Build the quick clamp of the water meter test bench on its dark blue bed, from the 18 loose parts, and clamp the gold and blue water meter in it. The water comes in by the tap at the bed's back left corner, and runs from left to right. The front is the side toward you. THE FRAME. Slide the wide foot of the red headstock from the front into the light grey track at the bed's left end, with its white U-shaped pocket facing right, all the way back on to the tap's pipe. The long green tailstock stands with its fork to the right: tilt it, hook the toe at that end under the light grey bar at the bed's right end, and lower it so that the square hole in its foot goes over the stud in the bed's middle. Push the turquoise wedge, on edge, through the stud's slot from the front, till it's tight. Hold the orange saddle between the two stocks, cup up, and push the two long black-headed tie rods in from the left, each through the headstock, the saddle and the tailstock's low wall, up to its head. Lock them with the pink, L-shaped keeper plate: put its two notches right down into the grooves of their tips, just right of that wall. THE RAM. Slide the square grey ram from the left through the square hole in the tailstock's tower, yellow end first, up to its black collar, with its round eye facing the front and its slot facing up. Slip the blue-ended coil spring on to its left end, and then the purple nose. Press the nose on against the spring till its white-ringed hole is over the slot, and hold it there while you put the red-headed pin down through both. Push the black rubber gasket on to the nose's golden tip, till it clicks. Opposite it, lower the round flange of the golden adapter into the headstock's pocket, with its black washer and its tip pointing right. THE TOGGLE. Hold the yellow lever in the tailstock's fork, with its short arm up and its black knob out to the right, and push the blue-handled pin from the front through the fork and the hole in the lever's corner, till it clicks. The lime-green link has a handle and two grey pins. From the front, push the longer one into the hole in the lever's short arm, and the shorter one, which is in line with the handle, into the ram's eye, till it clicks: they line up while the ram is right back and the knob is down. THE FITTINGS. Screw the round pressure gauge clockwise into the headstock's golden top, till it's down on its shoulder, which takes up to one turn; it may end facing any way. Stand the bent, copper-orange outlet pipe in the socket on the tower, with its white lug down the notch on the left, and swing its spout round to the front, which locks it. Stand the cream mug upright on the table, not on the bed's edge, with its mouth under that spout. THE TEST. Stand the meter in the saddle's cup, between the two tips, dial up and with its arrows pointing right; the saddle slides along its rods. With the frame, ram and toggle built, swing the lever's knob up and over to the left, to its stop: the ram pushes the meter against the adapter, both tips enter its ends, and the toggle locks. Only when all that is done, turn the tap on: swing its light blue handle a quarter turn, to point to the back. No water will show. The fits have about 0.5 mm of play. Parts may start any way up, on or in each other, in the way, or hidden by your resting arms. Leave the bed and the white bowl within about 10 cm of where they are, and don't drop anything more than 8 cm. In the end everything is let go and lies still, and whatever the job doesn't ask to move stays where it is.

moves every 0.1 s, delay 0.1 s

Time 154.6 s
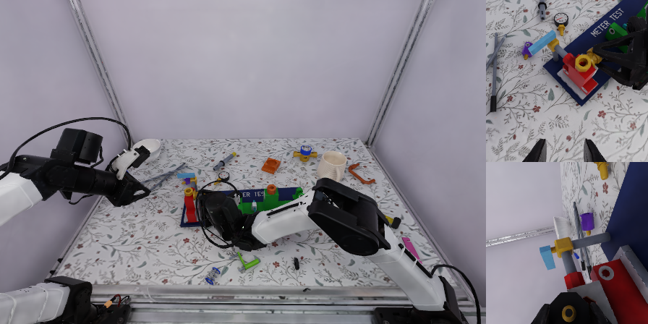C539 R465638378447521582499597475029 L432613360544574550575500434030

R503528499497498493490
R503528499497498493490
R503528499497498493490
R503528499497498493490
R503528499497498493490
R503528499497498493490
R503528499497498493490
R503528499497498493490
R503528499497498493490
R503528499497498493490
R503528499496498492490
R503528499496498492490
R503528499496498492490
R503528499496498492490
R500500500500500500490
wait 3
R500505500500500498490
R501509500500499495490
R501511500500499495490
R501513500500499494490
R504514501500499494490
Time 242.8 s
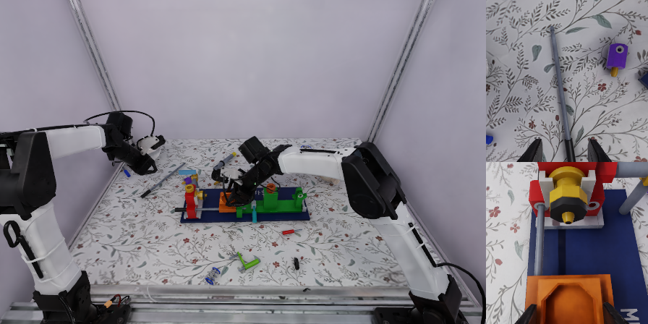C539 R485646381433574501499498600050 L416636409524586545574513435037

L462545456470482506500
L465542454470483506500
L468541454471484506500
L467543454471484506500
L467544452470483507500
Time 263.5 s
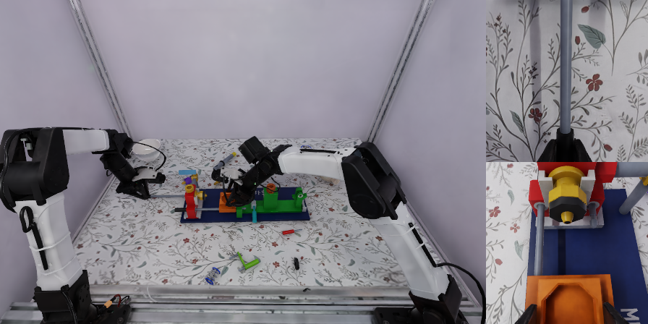C539 R485646381433574501499498600050 L413652388530595499500499400013

L499497500502499503490
L498497499502498503490
L498497499502498503490
L498497500502499503490
L496497500502499503490
L495497501501500503490
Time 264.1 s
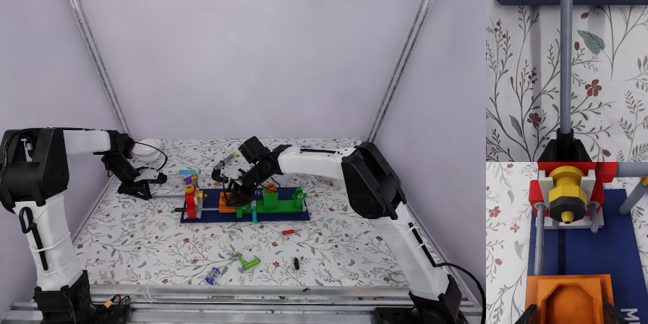C539 R485646381433574501499498600050 L414652388531595500501499400013

L495497501501500503490
L495498501
L495499501
L496499501
L497500500
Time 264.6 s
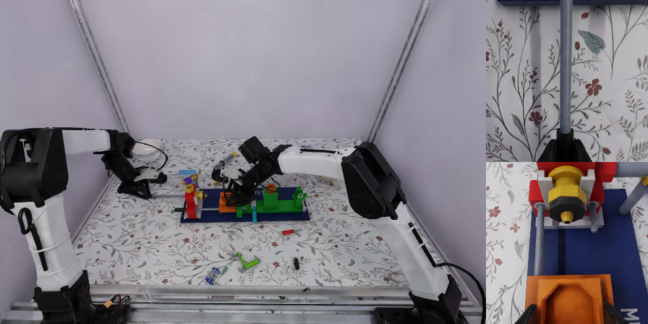C539 R485646381433574501499498600050 L414651388530596500500500400013

L497500500
L501500500500499501490
L505501500501498501490
L509501500
L511502501
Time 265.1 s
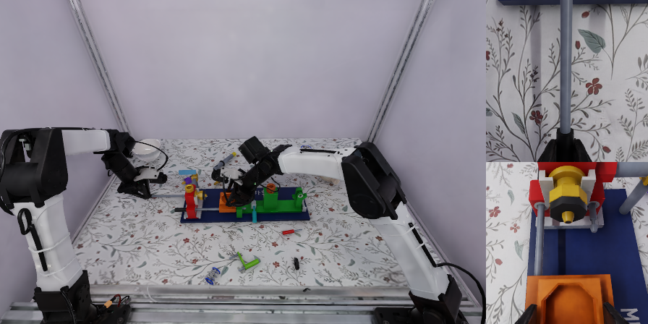C539 R485646381433574501499498600050 L414651388528596501501501400013

L514503501
L516504502
L514504502
L512505502
L511505502500500498490
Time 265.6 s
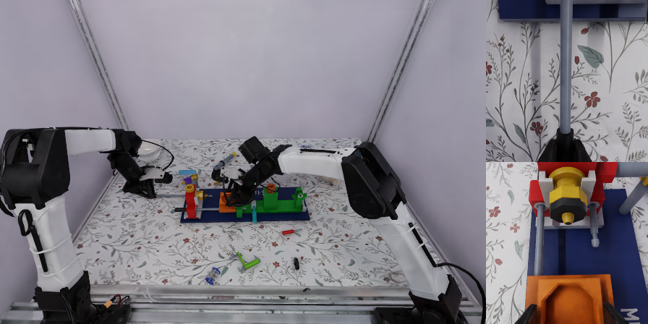C539 R485646381433574501499498600050 L418650388527596501501501400013

L511506503
L510506503
L510506502
L510506501
L509506501
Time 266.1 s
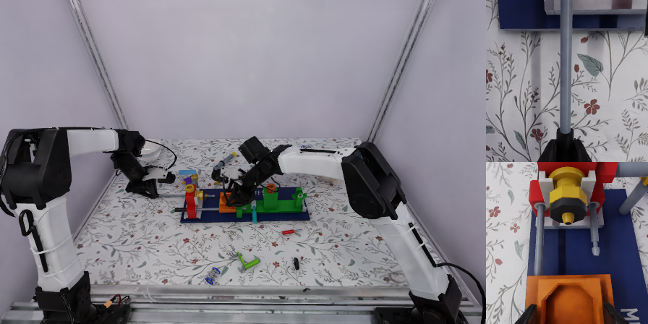C539 R485646381433574501499498600050 L420650388527596501501501400013

L509506501
L508506501
L507506502
L507506502
L506506502
